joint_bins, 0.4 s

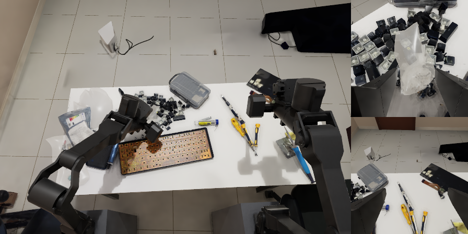R joints 1 69 74 -43 0 1, 351 -304 283, 78 1 -62, 1 -100 -1, 86. L joints -26 105 62 -9 10 14, 394 87 45, 46 -42 -78, -68 -73 -1, 49. Camera 13 4 900, 41 -2 -91, -4 -100 1

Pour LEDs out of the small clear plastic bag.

128 128 128 128 128 128 255 139 119 114 136 135 135 134
